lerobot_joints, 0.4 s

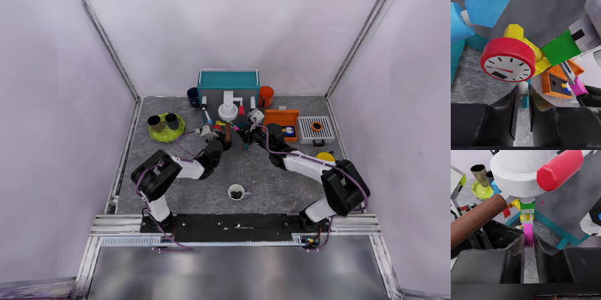R joints 32 86 45 32 -11 -1, 366 -26 189, 71 69 -15, 69 -72 -2, 13. L joints -43 101 40 49 -30 -47, 381 31 120, 96 -21 -19, -4 -76 65, 13. Camera -171 29 951, 50 1 -87, 0 -100 -1
{"right_j1.pos": 32.4, "right_j2.pos": 86.2, "right_j3.pos": 45.0, "right_j4.pos": 32.0, "right_j5.pos": -10.5, "right_j6.pos": -1.4, "right_grip.pos": 16, "left_j1.pos": -43.2, "left_j2.pos": 100.9, "left_j3.pos": 40.2, "left_j4.pos": 48.6, "left_j5.pos": -30.3, "left_j6.pos": -47.0, "left_grip.pos": 16}

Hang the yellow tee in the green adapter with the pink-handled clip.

{"right_j1.pos": 32.5, "right_j2.pos": 87.1, "right_j3.pos": 46.0, "right_j4.pos": 31.7, "right_j5.pos": -10.5, "right_j6.pos": -1.5, "right_grip.pos": 0, "left_j1.pos": -43.3, "left_j2.pos": 100.9, "left_j3.pos": 40.2, "left_j4.pos": 48.6, "left_j5.pos": -30.3, "left_j6.pos": -47.0, "left_grip.pos": 0}
